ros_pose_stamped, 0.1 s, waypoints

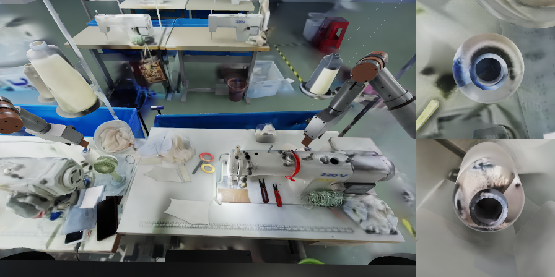R 581 -406 200, 0 1 -100, 55 -83 -1, 72. L 590 575 141, 28 -5 -96, -16 -99 1, 69. Base. Head 0 50. Camera 156 4 716, 63 1 -78, 1 -100 0
right_pose: {position: {x: 0.5807, y: -0.4060, z: 0.1999}, orientation: {x: -0.957, y: -0.288, z: -0.002, w: 0.004}}
right_gripper: {position: 0.0718}
left_pose: {position: {x: 0.5904, y: 0.5748, z: 0.1411}, orientation: {x: 0.987, y: -0.078, z: 0.143, w: 0.014}}
left_gripper: {position: 0.0686}
base: {forward: 0.0000, left: 0.0000, turn_left: 0.000}
head: {pan: 0.000, tilt: 0.873}

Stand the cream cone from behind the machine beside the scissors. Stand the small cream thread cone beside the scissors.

right_pose: {position: {x: 0.5811, y: -0.4063, z: 0.1986}, orientation: {x: -0.956, y: -0.293, z: -0.007, w: 0.003}}
right_gripper: {position: 0.0715}
left_pose: {position: {x: 0.5909, y: 0.5741, z: 0.1408}, orientation: {x: 0.986, y: -0.078, z: 0.148, w: 0.017}}
left_gripper: {position: 0.0687}
head: {pan: 0.000, tilt: 0.863}
